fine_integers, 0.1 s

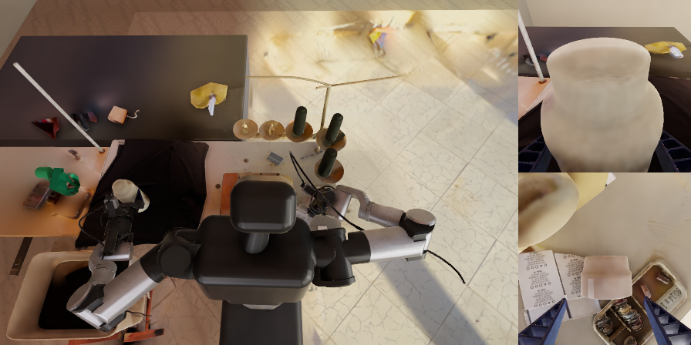R 306 -254 71, 39 22 -90, 76 -63 17, 81. L 297 563 181, 97 15 -20, 15 -99 0, 90. Camera -168 -32 1278, 46 2 -89, 2 -100 -2
30551,-25410,7134,-27193,-13373,-7108,8112,29657,56298,18109,-23593,-1798,-19198,8951

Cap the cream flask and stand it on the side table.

30841,-25206,7238,-27142,-13410,-7214,8181,29656,56298,18128,-23592,-1788,-19208,4878
